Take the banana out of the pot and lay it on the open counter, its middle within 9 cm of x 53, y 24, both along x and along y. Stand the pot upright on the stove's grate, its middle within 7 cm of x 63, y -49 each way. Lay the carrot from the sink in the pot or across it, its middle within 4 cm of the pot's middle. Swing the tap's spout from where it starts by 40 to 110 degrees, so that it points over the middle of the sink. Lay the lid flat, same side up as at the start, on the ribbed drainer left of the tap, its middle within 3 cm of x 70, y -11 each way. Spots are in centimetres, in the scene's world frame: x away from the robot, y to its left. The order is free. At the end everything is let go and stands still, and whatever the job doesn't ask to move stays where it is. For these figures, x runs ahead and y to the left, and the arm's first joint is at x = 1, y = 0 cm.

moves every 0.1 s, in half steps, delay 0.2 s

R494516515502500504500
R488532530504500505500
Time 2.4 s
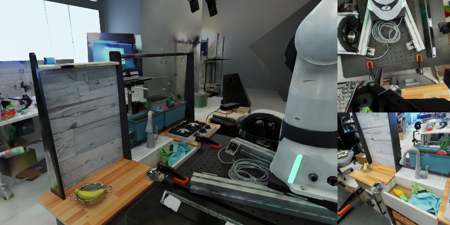C516 R525477396525595479433501425085e607415346

R479554548508500509500
R476568562509498512500
R476574569509498512500
R479574573511498513500
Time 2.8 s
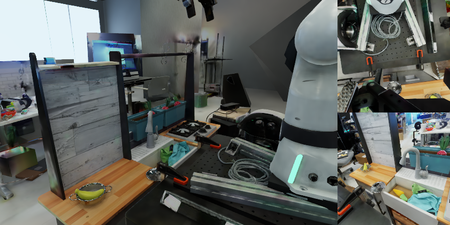C516 R523481399522596481433501426085e606414347

R479574573511498513500
R479572573511498513500
R486554557508498509500
R485554558510498510500
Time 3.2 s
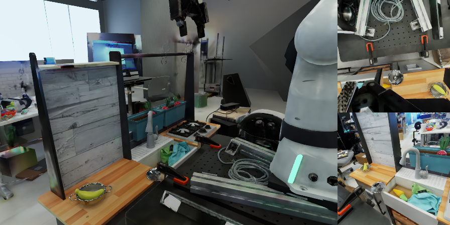C516 R518492408516598486433500425085e604413349

R482556563512498511500
R481564570514498512500
R488552558509498508500
R488556558508498509500
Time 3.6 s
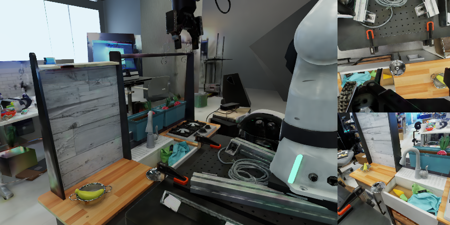C516 R515501416510599490434499425085e601412351

R483558562510498510500
R481566570512498511500
R488554558509498508500
R487556559509498508500
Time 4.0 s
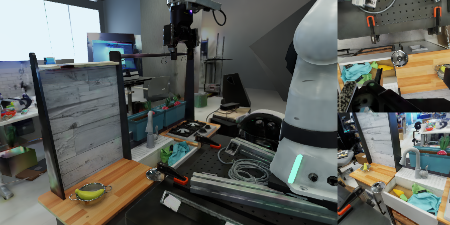C516 R511509424505600494434499425085e598411354

R482558563510498510500
R480566571512498511500
R488554558508498509500
R487556559509498508500
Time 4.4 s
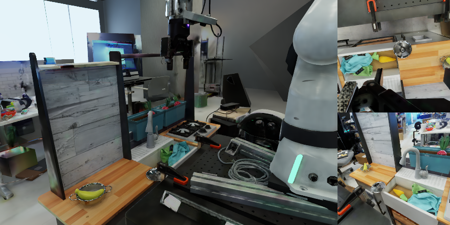C516 R508518431499600498434498425085e593410358

R482558563510498510500
R479564569512498511500
R486554557508498509500
R485558558508498509500
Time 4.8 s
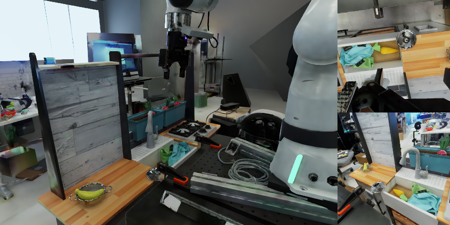C516 R505526439494600503434498425085e587410364

R481560561509498512500
R476566567511498513500
R484554553507500511500
R483556555506500510500
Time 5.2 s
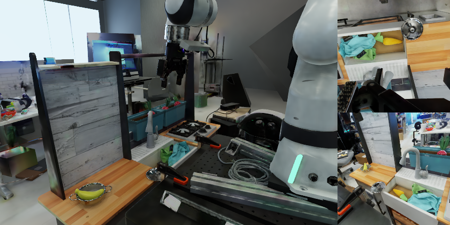C516 R502535447489599508435499424085e580410370

R477558560507500511500
R474558566509498512500
R473558567509498512500
R475554564508498509500
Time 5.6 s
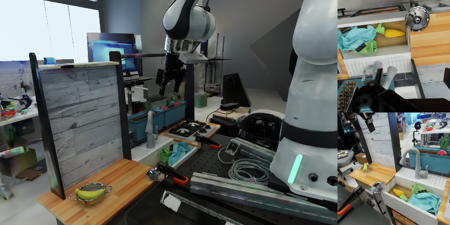C516 R499543454484598511435498424085e573412377

R478546559507500508500
R482534547506500506500
R483526541506500506500
R485520535506498506500
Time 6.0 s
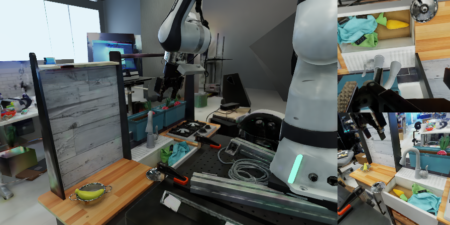C516 R496551461480597515435498424085e565415384

R485516530504498505500
R487516527504500505500
R488514525504500505500
R489512524504500505500
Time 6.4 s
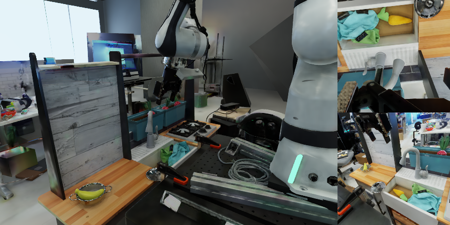C516 R495555464478596516435498424085e561417387

R489512524504500505500
R492508523
R493506521
R492504518
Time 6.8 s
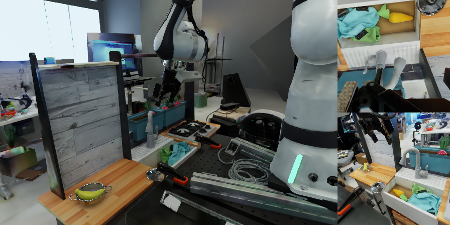C516 R494557466477596517435498424085e559418389

R494502515
R495500513
R496498511
R496498511
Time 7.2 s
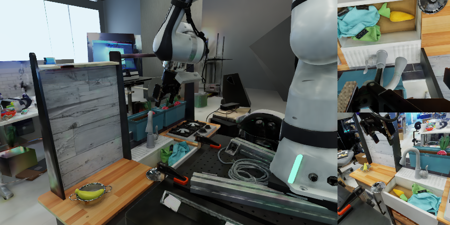C516 R494558467477596518435498424085e558419390

R496498511
R497498510
R498500508
R498500503
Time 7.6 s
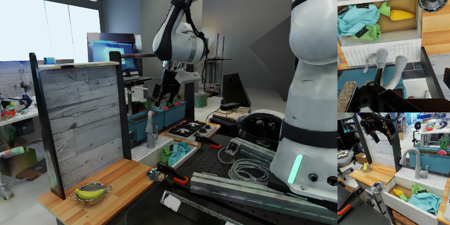C516 R493558468476595518435498424085e558419391

hold
hold
hold
hold
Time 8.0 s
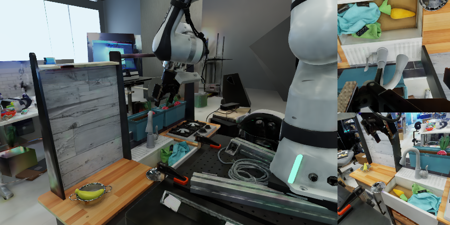C516 R493558468476595518435498424085e558419391

hold
R494510503502508501466
R484522507502516501466
R471542511503530502469
R459558516505542503478
R450570520506550501486
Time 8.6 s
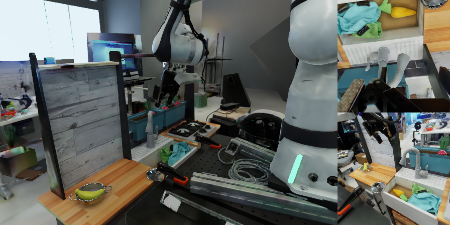C516 R493559469476595520432498426069e556420392

R447576525507554500495
R445576531509554501500
R445574535511554502500
R452568539511552502500
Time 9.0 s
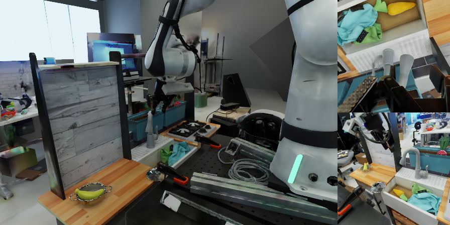C516 R486568470480594527417498444051e544427393

R457560542511548502500
R462556550509536501500
R466556555507524500500
R474556566505516499500
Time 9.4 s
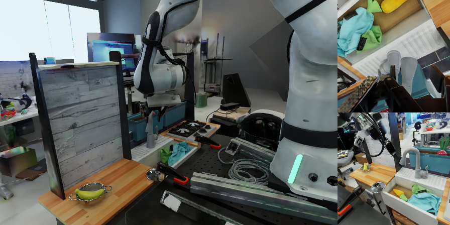C516 R480578473487593534406499466051e529438390

R482558572504510500500
R494548566503498499500
R507538557500488500500
R523520543500470500500
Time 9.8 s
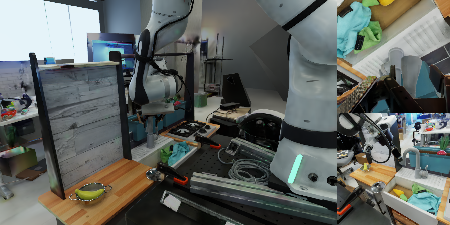C516 R477587481490592538404500473051e522447392

R536504534499458502500
R547494534499450502500
R554484531499446502500
R555476529500444500500
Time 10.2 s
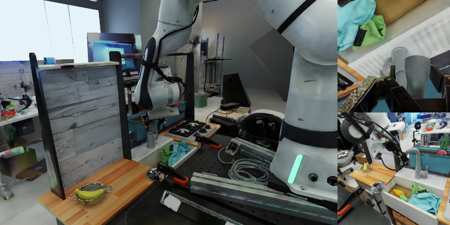C516 R480593487485592536408501461051e527451405

R552472525500442500500
R543474522500444500500
R533478519500448500500
R525482509499460497500
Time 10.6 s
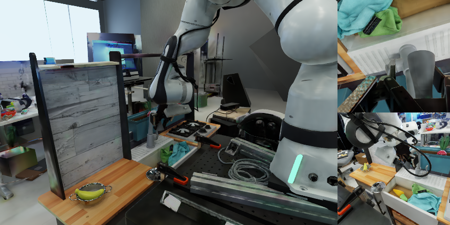C516 R488593495475592530422500438051e543450421

R517490503498466496500
R511496497496470495500
R505500499496472495500
R505502499496478495500
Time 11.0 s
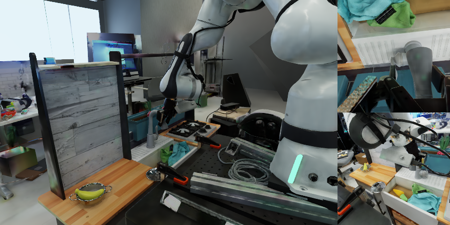C516 R492591500469591527435500424051e556450428

R507506504496478495500
R507508504496478495500
R507508504496480495500
R507510504498482496500
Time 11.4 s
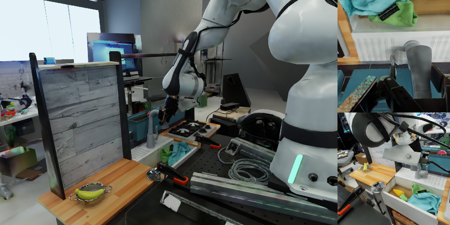C516 R493590501466591524442500418051e561450430

R506510501498484496500
R504510498496488495500
R502510492496490495500
R502510489496492495500
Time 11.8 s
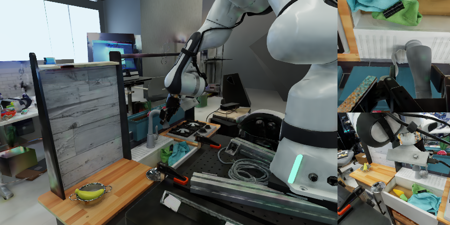C516 R494590503465591522447500415051e565451432

R502508489496494495500
R503508488496494495500
R502506492496496495500
R503504495
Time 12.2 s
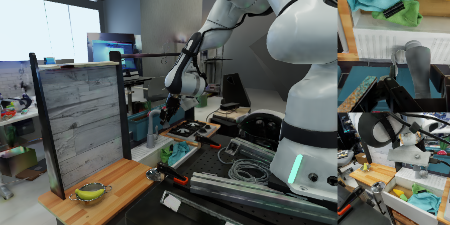C516 R494590503465591521449500414051e565452433

hold
hold
hold
hold
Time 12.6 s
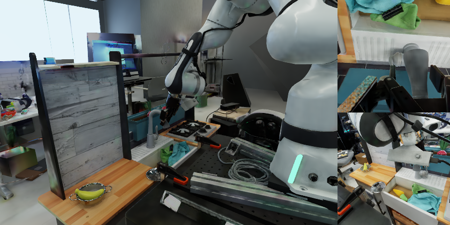C516 R494591502466592519451500413051e566452433

hold
hold
R506498494
R509494489
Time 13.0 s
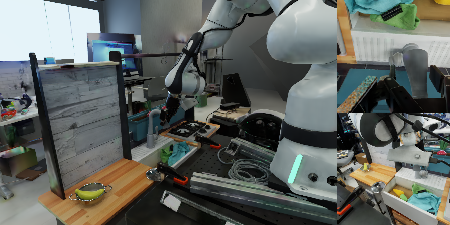C516 R494591502466592519450499413051e566452433

R524492479499502497500
R539490472499506495500
R566488462498510492500
R584482454496514491500
R579476455498514492500
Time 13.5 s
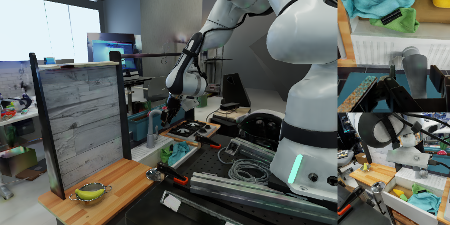C516 R496592501467593518449499414051e566451432

R560474435497512489500
R542476415497512489500
R524478417499510490500
R497478413500506493500
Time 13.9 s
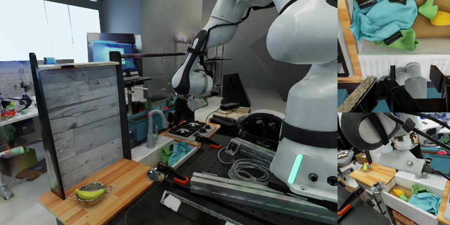C516 R506592495473595516444498417051e567446430

R478480414500504493500
R466482411500504493500
R474482432503504495500
R474484432503502495500
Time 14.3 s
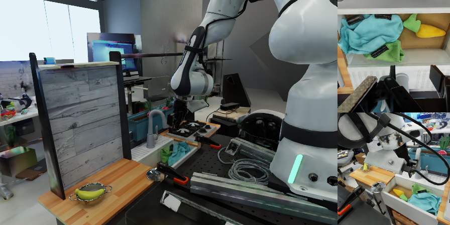C516 R505593483478597513443498418051e561442425

R475486430501502494500
R471488421501502494500
R479486440
R478492434500502496487
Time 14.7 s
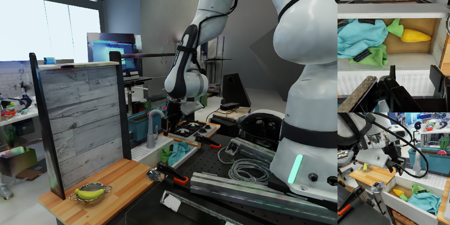C516 R499594472481598512443499418051e553440419

R481496429500502496487
R480502419499502495489
R486498436
R491508435500502496500
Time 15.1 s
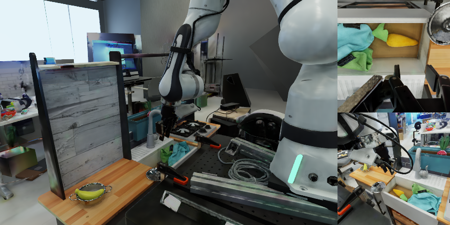C516 R494595462484598510444499417038e547439414

R498520435500502496500
R503528435500502496500
R498536439500502496500
R494538450
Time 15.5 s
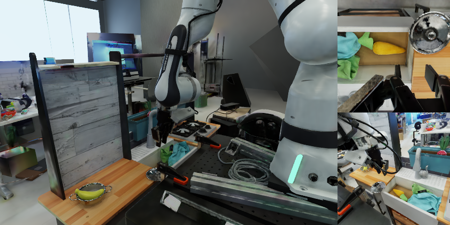C516 R491598452488599507444499417037e541440410

R492536461503502499500
R493528475
R491524483503504499500
R489520491
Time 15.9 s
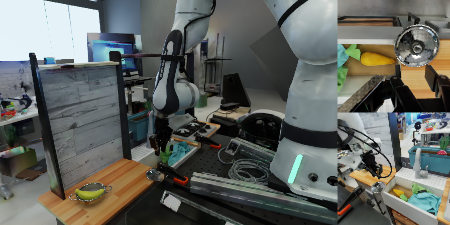C516 R490604443491599505445499417037e536442408

R487518495
R487516495
R487516495
R489516496503502502500
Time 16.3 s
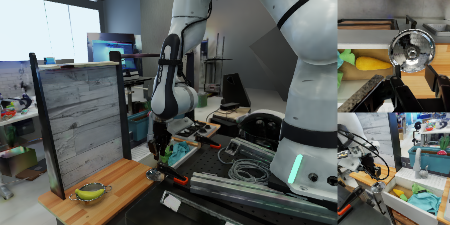C516 R490607440492600505444499417037e533444407

R489516496
R489512498
R490508501
R492504502
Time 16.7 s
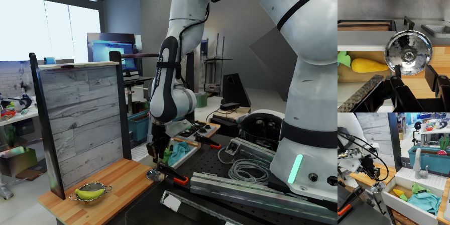C516 R489609439492600504444499417037e531446407

R494502506
R494500506
R497500505
R496500502
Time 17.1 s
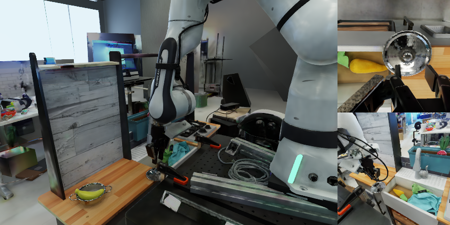C516 R488609438492600504444499417037e531447407

hold
hold
hold
R504500500
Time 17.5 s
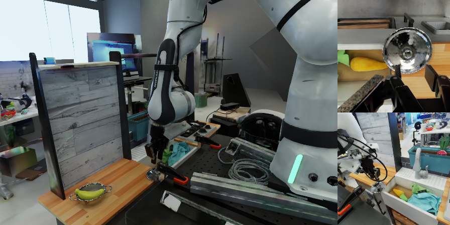C516 R487610439491599506443500418037e530447406

R504498500
hold
hold
hold
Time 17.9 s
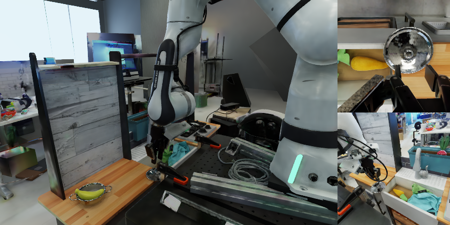C516 R487610439491599506443500418037e529447406

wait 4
R500516500
R498534499
R498550499
R496556500
R491554504
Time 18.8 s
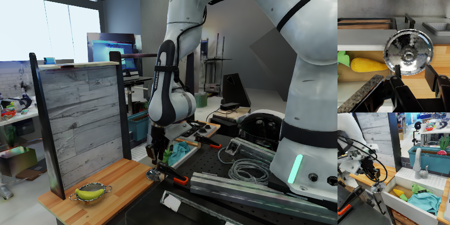C516 R488611438491599506444500417037e529448406

R488548505
R485540505
R485536505
R485534505
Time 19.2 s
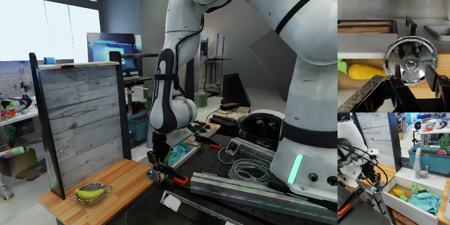C516 R489617438492599506443501418037e527453408

R487528506
R488528505
R488528505
R488524505
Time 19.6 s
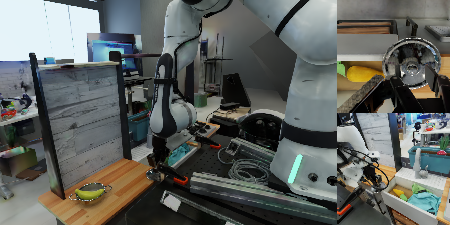C516 R489620438492599507443501418037e526456409

R488520505
R489516503
R489512503
R490510501
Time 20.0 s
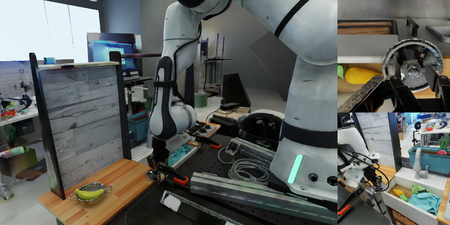C516 R489622438492599507443501418037e525458409

R493508500
R496504500498500499462
R498502499498500499462
R501498498498498499465
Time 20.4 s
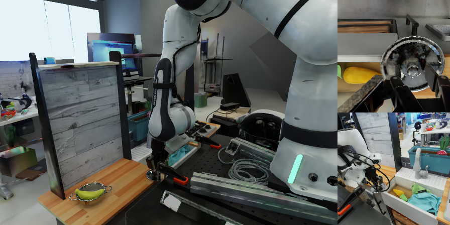C516 R487623439491599507443501418036e525460410

R502498497498498499474
R504498498498498499482
R504498498498500499483
R504498498499500497483
